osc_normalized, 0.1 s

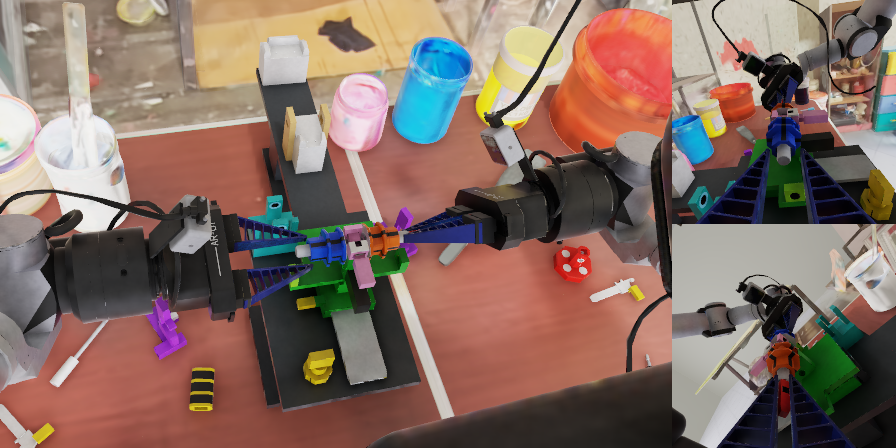R 368 -71 240, 4 100 1, 70 -2 -71, 12. L 370 53 239, -5 -100 0, -99 5 -10, 33. Camera 38 198 856, 49 -26 -83, -28 -95 14

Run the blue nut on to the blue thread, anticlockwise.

[0.008, -0.001, -0.001, 0.008, 0.132, -0.002, 1.00, -0.007, 0.091, 0.036, 0.041, -0.071, -0.036, 0.37]
